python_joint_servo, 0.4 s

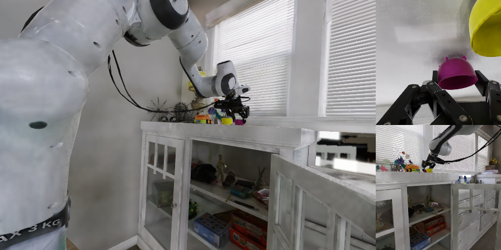R joints -6 26 -2 -89 2 156 7, 830 -115 417, 64 -9 -77, 23 97 7, 59. Camera -65 -345 373, 84 55 0, 54 -84 6
arm.servo_j([-0.100, 0.457, -0.043, -1.556, 0.030, 2.728, 0.114])
arm.gripper.move(0.059)

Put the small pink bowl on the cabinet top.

arm.servo_j([-0.103, 0.456, -0.040, -1.553, 0.032, 2.723, 0.104])
arm.gripper.move(0.018)
